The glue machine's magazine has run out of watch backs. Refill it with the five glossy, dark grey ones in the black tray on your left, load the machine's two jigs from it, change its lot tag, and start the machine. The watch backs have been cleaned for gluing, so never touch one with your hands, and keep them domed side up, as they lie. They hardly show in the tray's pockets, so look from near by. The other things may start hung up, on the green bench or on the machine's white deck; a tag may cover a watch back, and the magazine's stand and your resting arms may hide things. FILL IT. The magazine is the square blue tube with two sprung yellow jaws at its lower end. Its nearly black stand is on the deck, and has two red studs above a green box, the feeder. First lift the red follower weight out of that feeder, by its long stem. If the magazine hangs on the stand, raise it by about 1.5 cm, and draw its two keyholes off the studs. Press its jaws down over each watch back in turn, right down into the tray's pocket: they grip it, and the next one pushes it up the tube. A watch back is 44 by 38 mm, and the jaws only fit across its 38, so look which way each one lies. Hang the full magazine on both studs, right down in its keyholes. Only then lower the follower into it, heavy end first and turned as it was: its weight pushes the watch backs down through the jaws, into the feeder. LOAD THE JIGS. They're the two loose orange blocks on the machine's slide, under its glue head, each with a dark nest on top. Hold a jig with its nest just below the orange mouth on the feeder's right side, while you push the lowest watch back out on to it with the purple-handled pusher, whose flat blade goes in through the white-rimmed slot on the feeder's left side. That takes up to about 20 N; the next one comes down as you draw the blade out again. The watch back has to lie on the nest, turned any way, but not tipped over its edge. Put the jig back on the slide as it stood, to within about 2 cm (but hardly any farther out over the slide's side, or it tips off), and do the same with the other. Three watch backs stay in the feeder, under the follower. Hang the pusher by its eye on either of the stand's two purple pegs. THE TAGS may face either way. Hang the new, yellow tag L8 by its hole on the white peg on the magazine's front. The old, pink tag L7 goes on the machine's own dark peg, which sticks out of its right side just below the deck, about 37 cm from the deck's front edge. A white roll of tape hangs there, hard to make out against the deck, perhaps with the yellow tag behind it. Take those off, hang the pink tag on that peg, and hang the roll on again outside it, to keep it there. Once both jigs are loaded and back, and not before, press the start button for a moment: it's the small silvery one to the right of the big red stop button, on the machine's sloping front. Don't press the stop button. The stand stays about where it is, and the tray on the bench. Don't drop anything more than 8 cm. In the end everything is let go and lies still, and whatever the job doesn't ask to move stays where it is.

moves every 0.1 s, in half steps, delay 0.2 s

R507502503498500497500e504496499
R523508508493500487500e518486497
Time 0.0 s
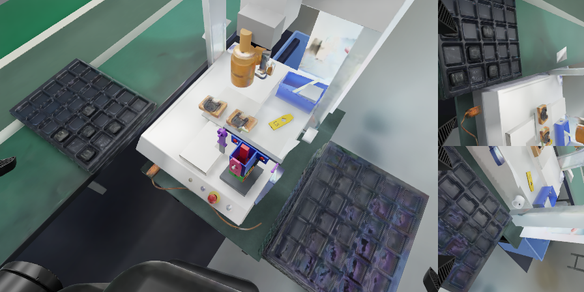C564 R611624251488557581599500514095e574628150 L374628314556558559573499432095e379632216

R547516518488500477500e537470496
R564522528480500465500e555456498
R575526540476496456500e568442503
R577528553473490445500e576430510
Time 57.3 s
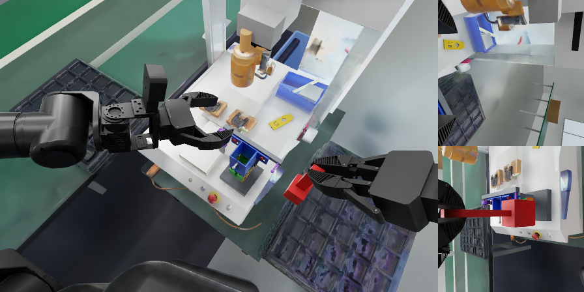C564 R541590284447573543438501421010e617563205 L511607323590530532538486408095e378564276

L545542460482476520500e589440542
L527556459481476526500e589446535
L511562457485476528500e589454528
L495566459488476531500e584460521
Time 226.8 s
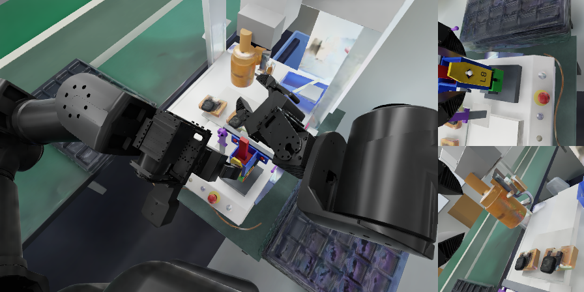C564 R518595332479544587436562454046e598548240 L506624298541588524422520559045e403591296

L493556459500520510500e511518502
L499514488
L502500499
hold
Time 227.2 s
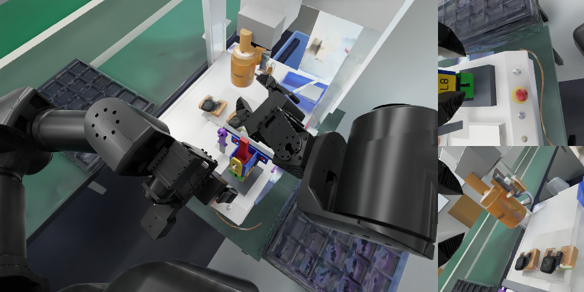C564 R518595332479544587436562454046e598548240 L505637290536591519431513571045e405594297

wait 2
L503542488499512508500e518512504
L501634457499538526500e553540509
L483706424497558541500e577562509
L468678424497550537500e564556501
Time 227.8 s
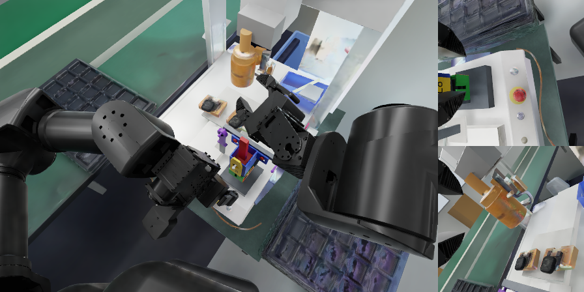C564 R518595332479544587436562454046e598548240 L506643288534593517436509576045e408596297

L478584462497522520500e529528499
L494520492498504504500
hold
hold
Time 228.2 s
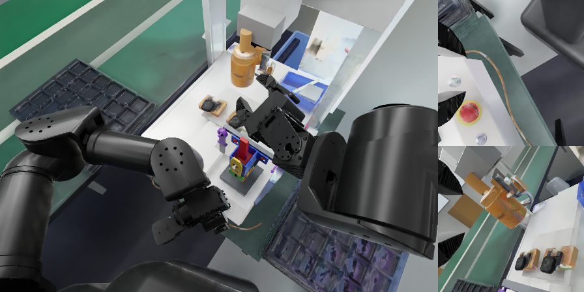C564 R518595332479544587436562454046e598548240 L502670278519598509457500590045e418604298

hold
hold
L503506505500500500482
L507514510500500500482
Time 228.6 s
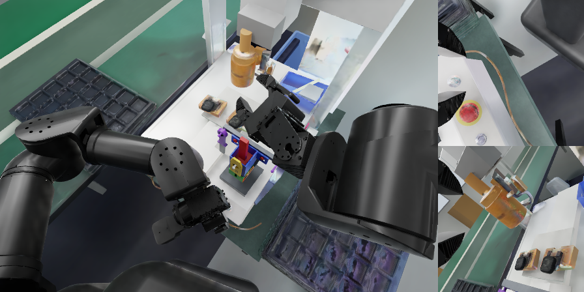C564 R518595332479544587436562454046e598548240 L502670278519598509457500590045e418605298

L506510505500500500486
L505510504500500500477
L507512507500500500481
L505512507500500500486
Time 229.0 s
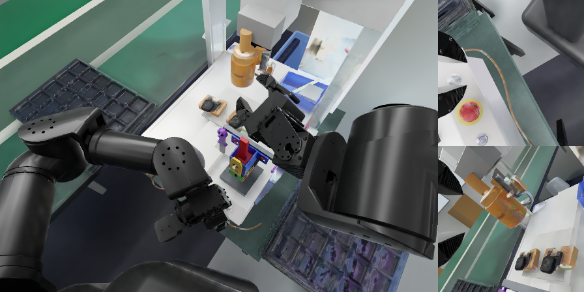C564 R518595332479544587436562454046e598548240 L503672279519598509457500590027e419605298

L503512505500500500484
L505512507500500503488
L506512505500500503494
L505508504
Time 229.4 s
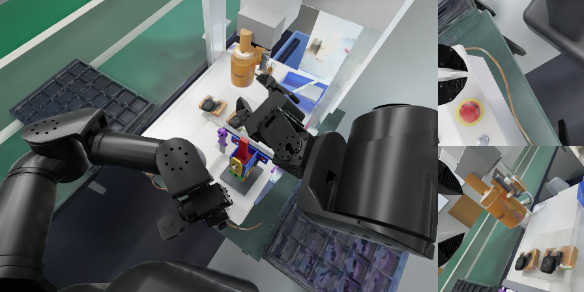C564 R518595332479544587436562454046e598548240 L504674280519598509457500590003e420606298

L503508505
L503510505
L502510503
L502508503
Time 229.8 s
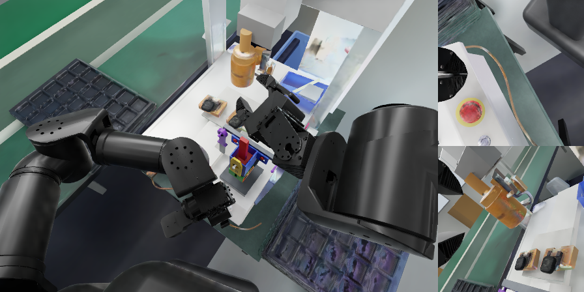C564 R518595332479544587436562454046e598548240 L505675281519598509457500590000e421606298

L502508503
L502508503
L503506500
L503504500
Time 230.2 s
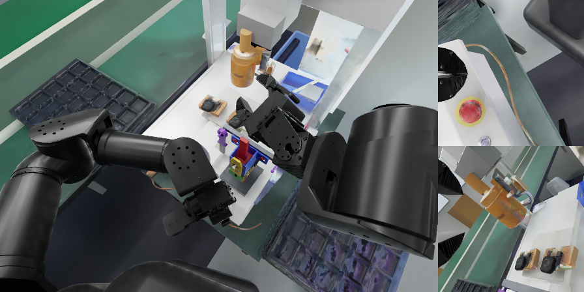C564 R518595332479544587436562454046e598548240 L506677282519598509457500590000e422607298

L501506502
L501506502
L501506502
L501506502
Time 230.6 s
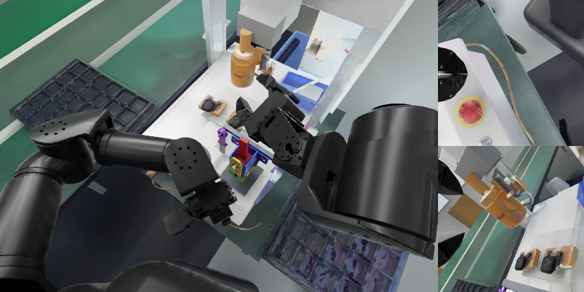C564 R518595332479544587436562454046e598548240 L506677283519598509457500590000e422607298

L501506502
L501504504
L499504506
L499504508503498500500
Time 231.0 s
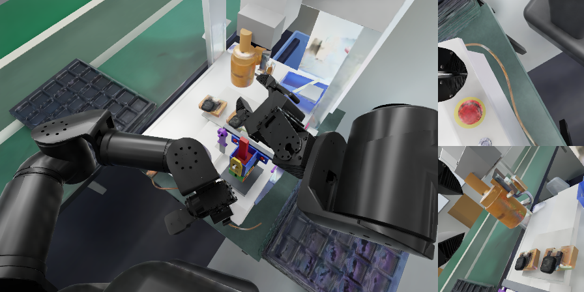C564 R518595332479544587436562454046e598548240 L507678283519598508458500591000e423608298

L500504510
L499504508
L499504508
L499504508
L499504508
L499504508
L499504508
L499504508
L499504508
L499504508
L499504508
L499504508
L499504508
L499504508
L500506510
L500506510
L500506510
L501506512
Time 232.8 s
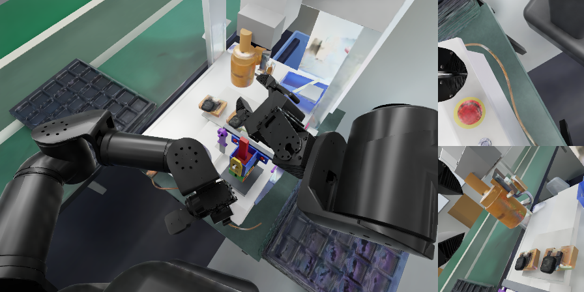C564 R518595332479544587436562454046e598548240 L507678283519598508458500591000e423608298

L501506512
L499506513
L499506513
L499506513
L499506513
L499506513
L499506513
L499506513
L499506513
L499506513
L499506513
L496496505503496500514
L493486500503496500509
L490480493500500500507
L491476484
L492474486
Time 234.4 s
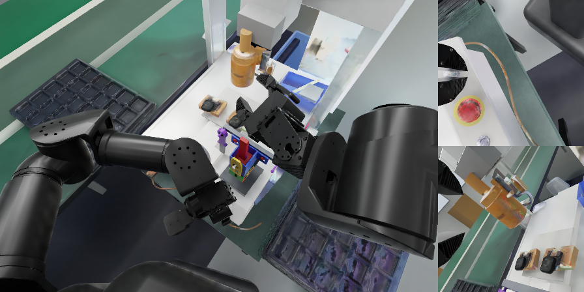C564 R518595332479544587436562454046e598548240 L506678283518598509456500590007e422607298

L496482491
L495482493502500499532
L493476493500500500532
L491470491500500500524
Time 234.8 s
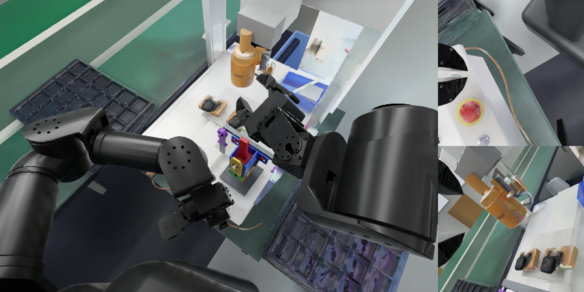C564 R518595332479544587436562454046e598548240 L504673280519598509457500590011e420605298

L493470493502500499509
L494472492
L497480495
L497490500
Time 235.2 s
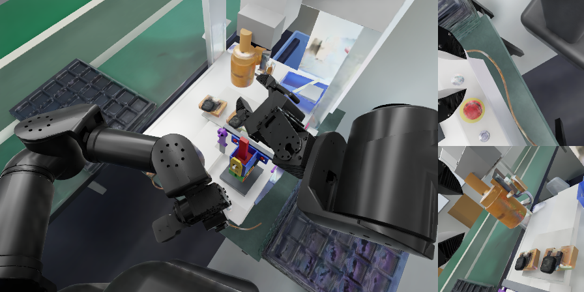C564 R518595332479544587436562454046e598548240 L502668278519598509458500591038e419603299

hold
hold
hold
hold
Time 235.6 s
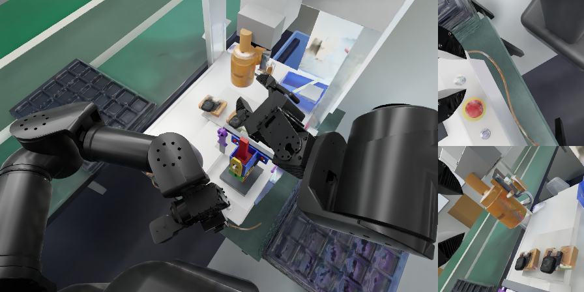C564 R518595332479544587436562454046e598548240 L502666278519598509458500591039e418602299

hold
hold
hold
hold
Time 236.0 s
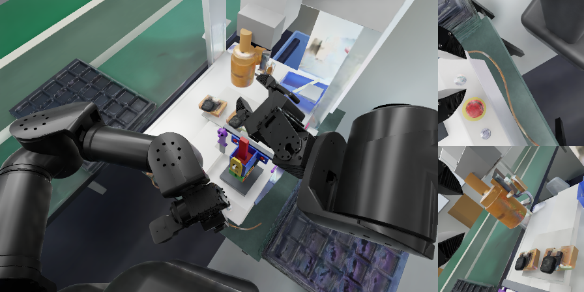C564 R518595332479544587436562454046e598548240 L502666278519598509458500591039e418602299

hold
hold
hold
hold
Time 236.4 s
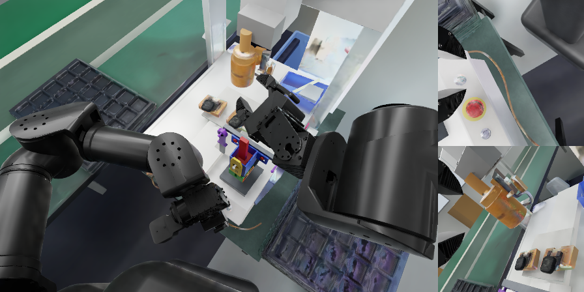C564 R518595332479544587436562454046e598548240 L502666278519598509458500591039e418602299

hold
hold
hold
hold
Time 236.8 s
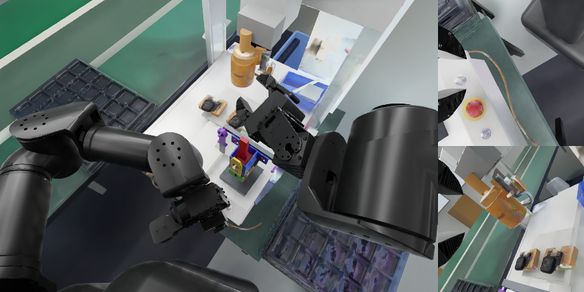C564 R518595332479544587436562454046e598548240 L502666278519598509458500591039e418602299

done
